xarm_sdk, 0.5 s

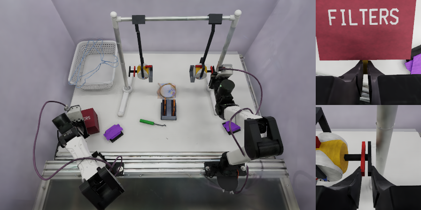R 444 -265 190, 100 0 -6, 0 -100 2, 17. L 168 408 76, 58 17 -79, 28 -96 0, 8. Camera -177 35 956, 50 0 -87, 0 -100 0
right.set_servo_cartesian([444.4, -265.4, 189.8, 158.6, -86.3, 21.2])
right.set_gripper_position(166)
left.set_servo_cartesian([167.9, 407.5, 76.1, -180.0, -37.5, 16.2])
left.set_gripper_position(79)

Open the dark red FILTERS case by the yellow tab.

right.set_servo_cartesian([444.4, -265.2, 189.8, 158.2, -86.3, 21.7])
right.set_gripper_position(0)
left.set_gripper_position(66)
